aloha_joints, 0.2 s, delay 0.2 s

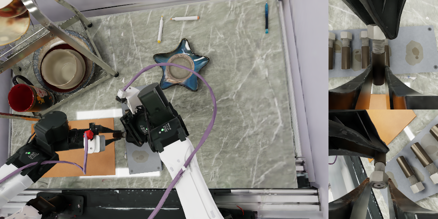R joints 28 105 74 -29 -51 1, 281 -4 134, -8 84 -54, 65 -37 -67, 29. L joints -27 88 48 -6 46 38, 275 48 110, 10 -87 -49, -99 -11 -2, 20. Camera 304 -194 707, 10 15 -98, 3 -99 -14
[-0.474, 1.538, 0.832, -0.104, 0.805, 0.657, 0.23, 0.486, 1.840, 1.290, -0.501, -0.885, 0.010, 0.33]

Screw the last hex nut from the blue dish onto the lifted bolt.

[-0.474, 1.537, 0.834, -0.095, 0.805, 0.639, 0.00, 0.448, 1.879, 1.249, -0.458, -0.926, 0.685, 0.00]
